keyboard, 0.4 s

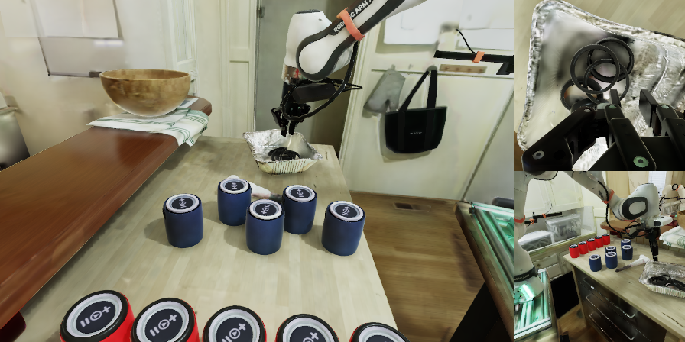R 111 292 863, -4 98 18, -87 6 -49, 22. Camera 440, 2 45 89, 100 -4 0

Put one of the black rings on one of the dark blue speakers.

> d19 f18 w18 i5 q12 x1
